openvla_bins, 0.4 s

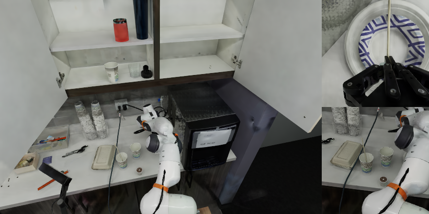R -24 284 1589, 26 86 44, -58 50 -64, 5. Camera 1235, 0 -80 -60

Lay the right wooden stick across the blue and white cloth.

128 128 128 128 128 128 0
